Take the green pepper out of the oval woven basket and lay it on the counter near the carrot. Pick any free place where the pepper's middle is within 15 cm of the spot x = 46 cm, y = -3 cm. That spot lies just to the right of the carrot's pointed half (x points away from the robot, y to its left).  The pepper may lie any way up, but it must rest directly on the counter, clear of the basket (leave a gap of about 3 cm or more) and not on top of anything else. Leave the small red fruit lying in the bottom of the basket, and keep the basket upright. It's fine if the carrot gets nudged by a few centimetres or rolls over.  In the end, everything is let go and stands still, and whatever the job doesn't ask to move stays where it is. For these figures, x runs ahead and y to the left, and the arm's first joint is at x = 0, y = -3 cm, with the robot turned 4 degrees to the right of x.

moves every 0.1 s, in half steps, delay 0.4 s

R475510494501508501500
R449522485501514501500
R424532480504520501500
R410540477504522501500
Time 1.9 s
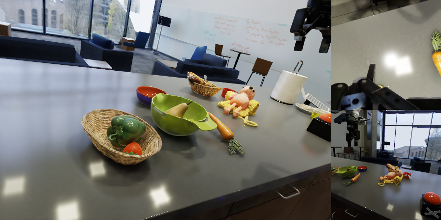C523 R606495389516598491404514477088e639435286

R405544475506524503500
R405546475506524503500
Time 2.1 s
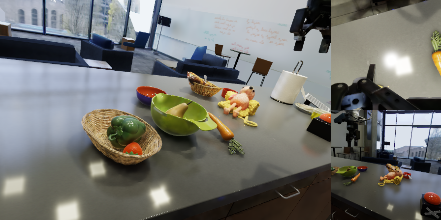C523 R605495389516598491403514478088e638435286

R408544475506526503500
R408544475506526503500
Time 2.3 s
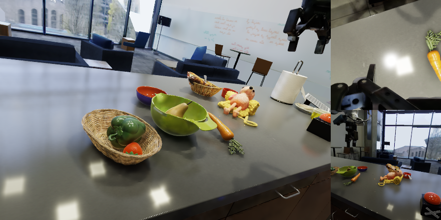C523 R600497387516598490403514482088e638435286

R434532481504520504500
R432534482504520504500
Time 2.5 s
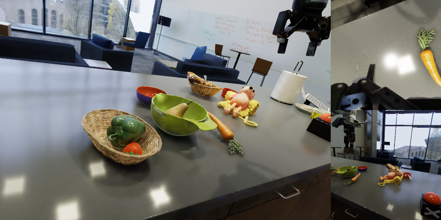C523 R593500385515598490402514487088e636435286

R428534481504520504500
R415540477504524504500
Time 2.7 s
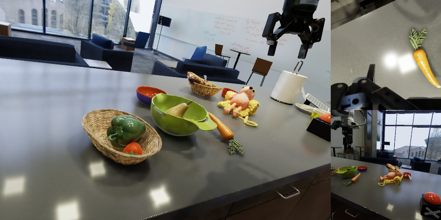C523 R586503384514599491401514493088e635435287

R434532481504518504500
R431534481504518504500
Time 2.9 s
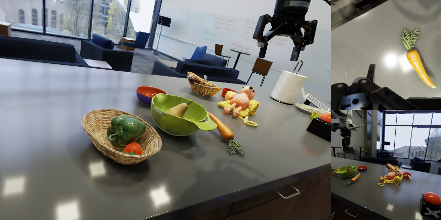C523 R581505382514599491401514498088e634435287

R427534480504520504500
R415538477504524504500
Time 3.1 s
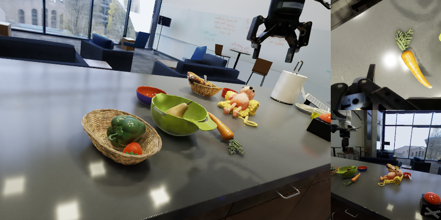C523 R574508380512599491401513504088e633434288

R434532481503518503500
R432534480503518503500
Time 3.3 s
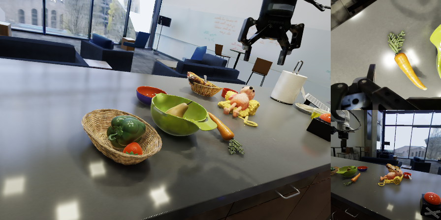C523 R570510379512599492401512507088e633434289

R427534480504520504500
R414538478504524504500
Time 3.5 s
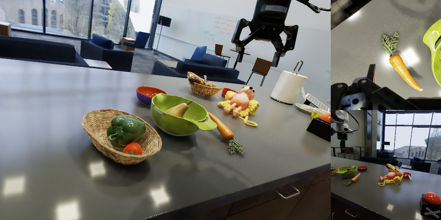C523 R566512378511599492401511511088e632434290

R431530481501518504500
R429530480501518504500
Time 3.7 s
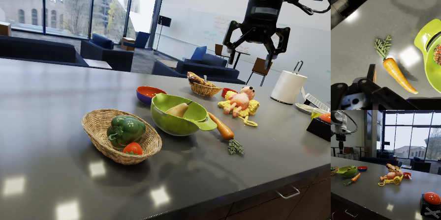C523 R560514376510599493402511516088e630434291

R422530481501520504500
R408532478503524506500
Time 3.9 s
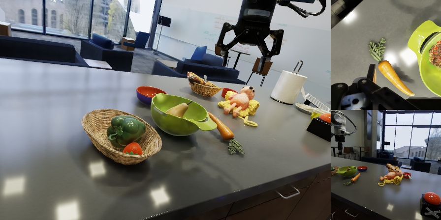C523 R556516375509599493403511520088e629433292

R425524481501518504500
R422524481501518504500
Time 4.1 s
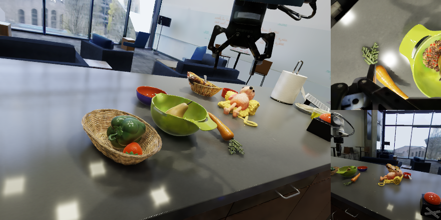C523 R551519373509599494404510524088e628433293

R418524482501520504500
R407530479501524504500
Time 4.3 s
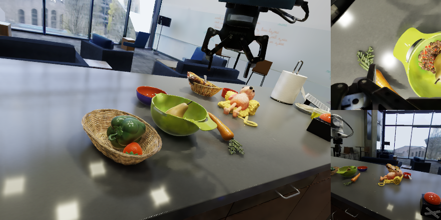C523 R546522372508600494405509529088e626433295

R425522484500518503500
R424526485500518503500
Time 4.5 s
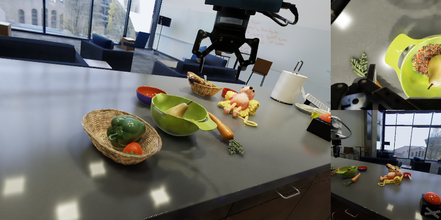C523 R541524370508600495406509533088e625433297

R421528488503520503500
R411532487504522501500
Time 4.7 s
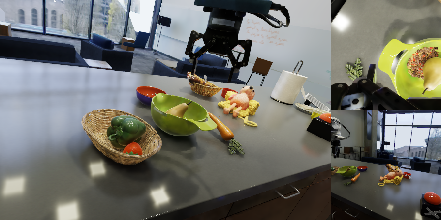C523 R536526369506600496407508537088e623432299

R428526490504518501500
R425530487503518503500
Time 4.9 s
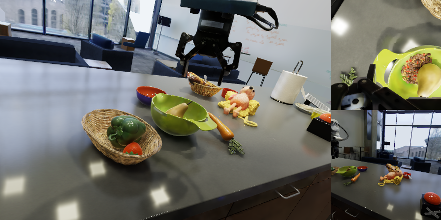C523 R531528367505600495409507541088e621432302

R421534488503520503500
R412540485503522503500
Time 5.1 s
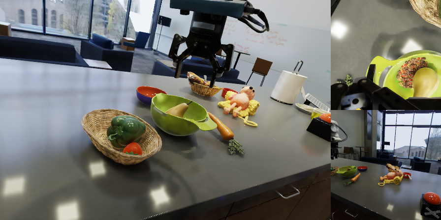C523 R526530366505600495411506546088e619432305

R429532488501516501500
R428538487500516503500
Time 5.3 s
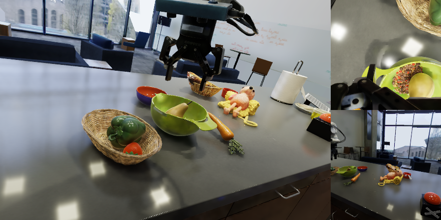C523 R521533364504600496413506549088e617433308

R431540490501518504500
R431540490503518503500
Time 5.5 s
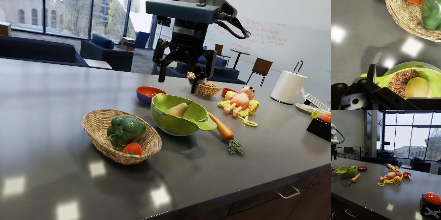C523 R516535363504600497416504554088e615433312

R435538488503516503500
R449528491501512501500
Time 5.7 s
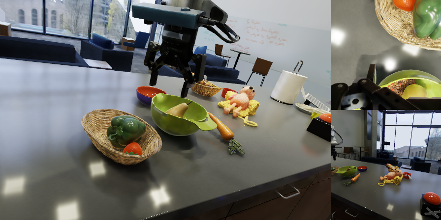C523 R510539362503600498418504557088e612434317

R458522494500512503500
R463518497500512503500
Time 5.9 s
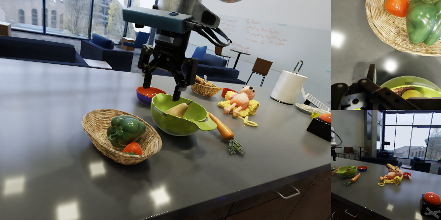C523 R507541361503600498420503560088e610435320

R466516497503510503500
R469514497503508503500
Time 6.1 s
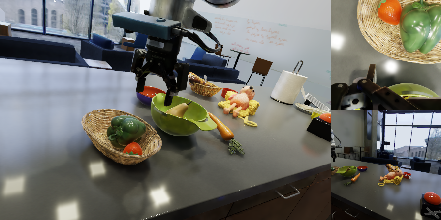C523 R503545360502600499423503563088e608436324

R472514497503508503500
R473512498501508501500
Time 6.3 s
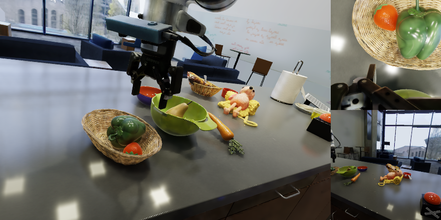C523 R501546359502600498424503565088e607437326

R475512500501508501500
R476510501501508501500
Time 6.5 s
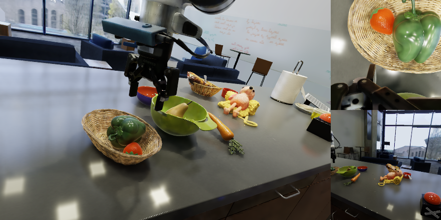C523 R499548359502600499425502567088e605438328

R479508504503506503500
R483504506
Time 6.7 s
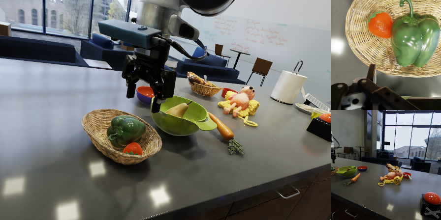C523 R498548358502600499426502567088e605438329

R486500506
R489498506
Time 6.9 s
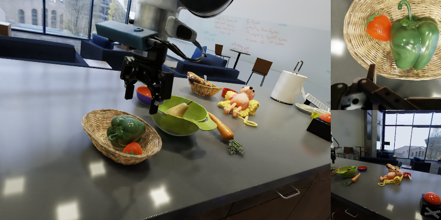C523 R497549358502600499427502568088e604439330

R491498506
R493498504
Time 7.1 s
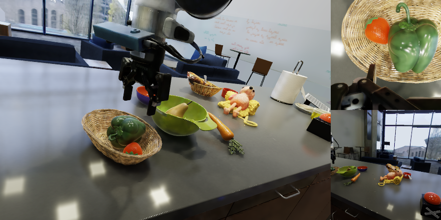C523 R497550358502600499428502569088e603439331

R494500503
hold
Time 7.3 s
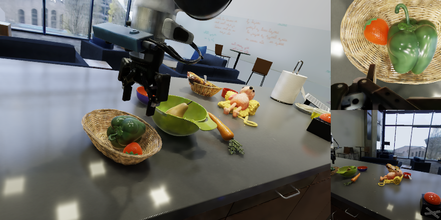C523 R496550358501600499428502569088e603439331

hold
hold
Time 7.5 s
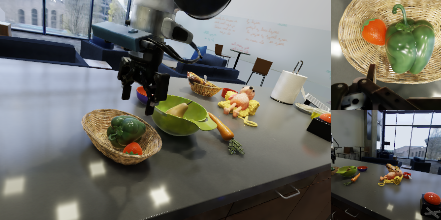C523 R496550358501600500428501570088e603439331

hold
hold
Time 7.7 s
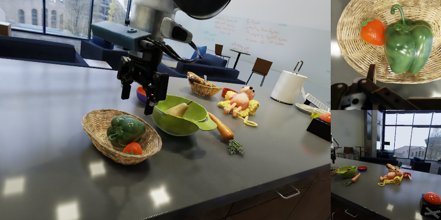C523 R495550358501600500429500570088e603439331

hold
R501512504500496500500
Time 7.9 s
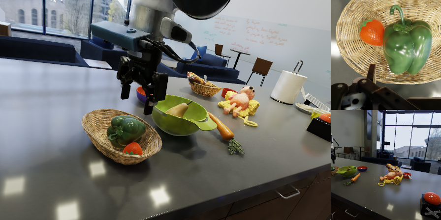C523 R495550359501600500429500570088e602440331

R503526511500492500500
R503546514499488499500
R503562514499484499500
R503570509497486500500
R503570503497490500500
R506558497497492500500
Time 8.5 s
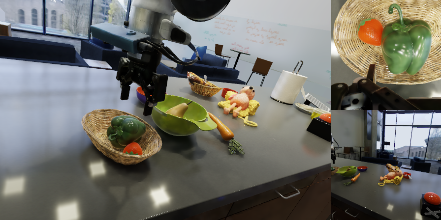C523 R495552359501600501428500569088e602440332

R507548496
R507538496
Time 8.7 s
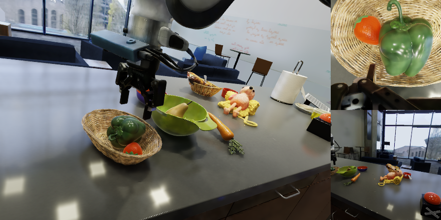C523 R495556361501600501426500568088e600441334

R509530497
R509526497
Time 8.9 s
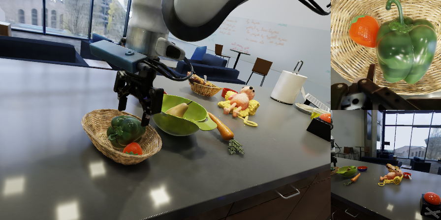C523 R494561361501600500425501566088e599443337

R510518499
R510516499
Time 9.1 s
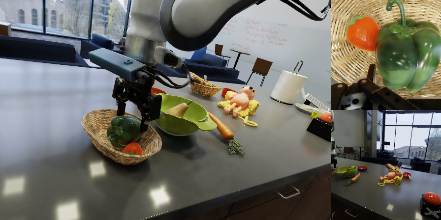C523 R494564361501600499425502566088e597444339

R510518499
R511520497
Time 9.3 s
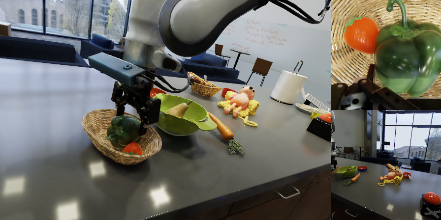C523 R494567361501600499424502565088e597445340

R511520497
R510514496
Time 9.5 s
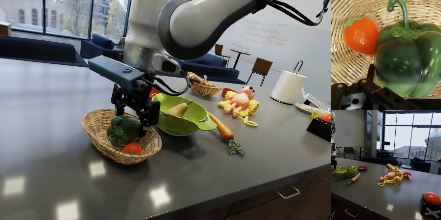C523 R494568361501600499424502565088e596446340

R510508496
R509504497
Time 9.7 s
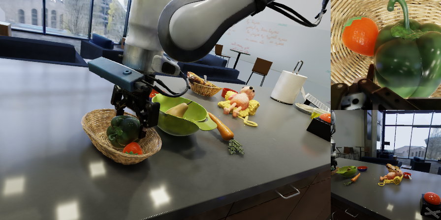C523 R494569361501600499424502565088e596446341

R510502499
R510500499503500500460
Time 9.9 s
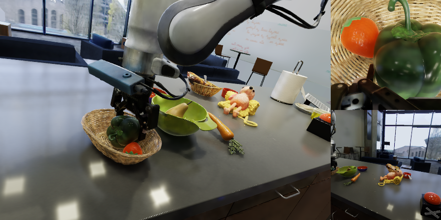C523 R494570361501600499424502564088e595447341

R510500499503500500460
R510498499503500500460
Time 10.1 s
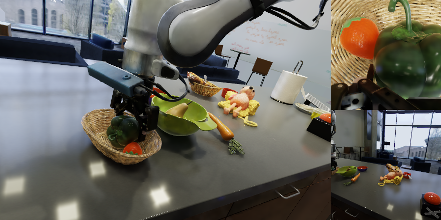C523 R494571361501600499424502564088e595447341

R508498500503500500460
R508500500501500499460
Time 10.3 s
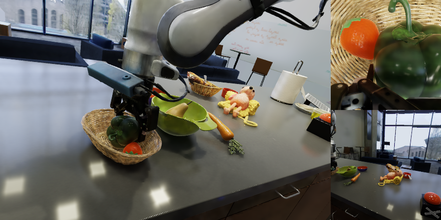C523 R494571361501600499424502564085e595447341

R508500500501500499460
R507500501501500499460
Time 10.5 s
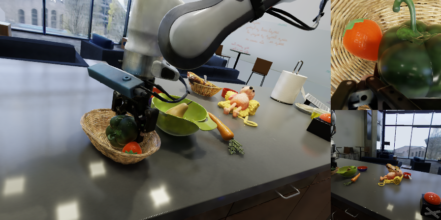C523 R494571361501600499424501564074e595447341

R506500500
hold
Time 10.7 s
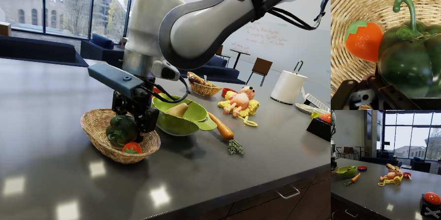C523 R494571361501600499424501564073e595447341

hold
hold
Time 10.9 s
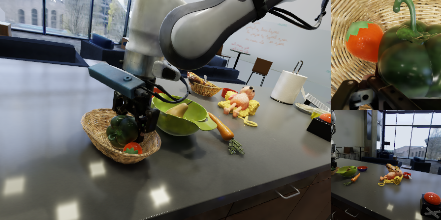C523 R495571361501600500424501565073e595446341

hold
hold
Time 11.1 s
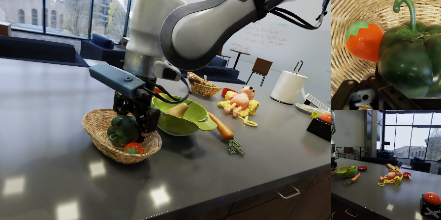C523 R495571361501600500424501565073e596446340

hold
hold
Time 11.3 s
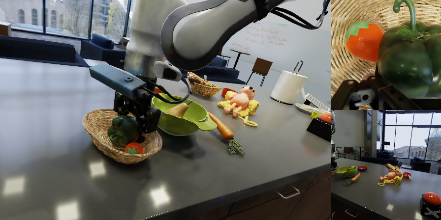C523 R495571361501600500424501565073e596446340

R500478500
R500458500
R500422500
R501390499
R511358500
R518338504
R546344522496498499490
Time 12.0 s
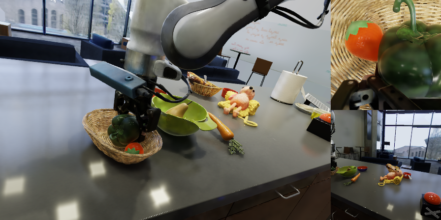C523 R495570361501600501424500565073e596445339

R569356536494496500490
R585398543493496499490
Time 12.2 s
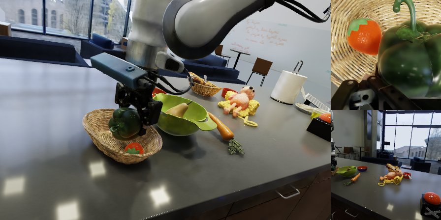C523 R495564362500600502425499566073e598443336

R592434545493494499490
R594464542494494497490
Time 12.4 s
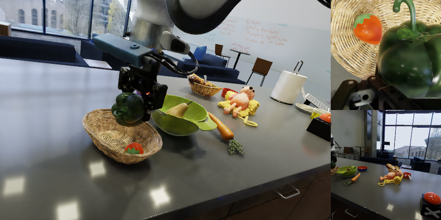C523 R496553363500600502425499566073e602440331

R571482523494494497490
R571488523494494500490
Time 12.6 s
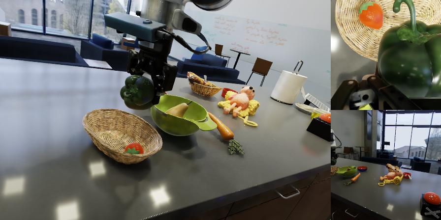C523 R500542366500600502425498566073e607437326

R572490525494494500490
R580490533494494500490
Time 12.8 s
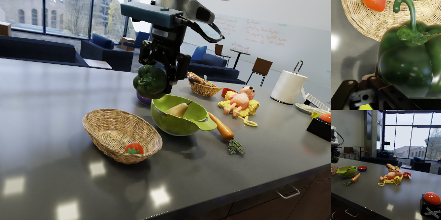C523 R507538371500600502425499566073e610435322

R562490526494496500490
R563490527496496501490
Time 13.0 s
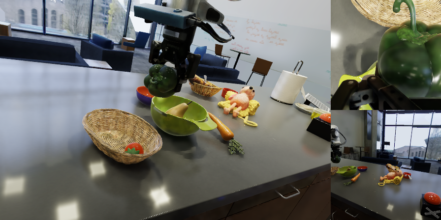C523 R513537375501600502425499566073e613434318

R566492527496494501490
R575492533496494501490
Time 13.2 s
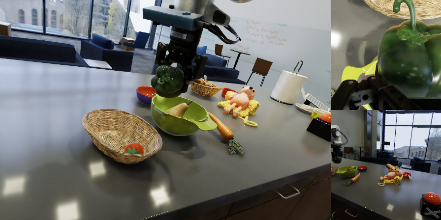C523 R517537377501600502425500566073e614433317

R558492525494494503490
R558492527494494503490
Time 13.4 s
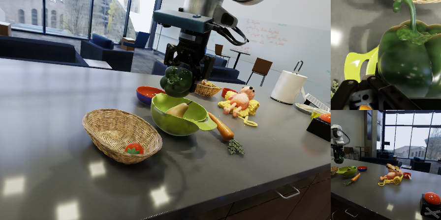C523 R523537380502600502425500567073e616433315

R561492530494494503490
R570494535494494503490
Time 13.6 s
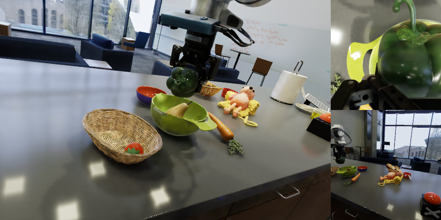C523 R528537383502600502425500567073e617433313

R554494526496494504490
R558494527497494503490
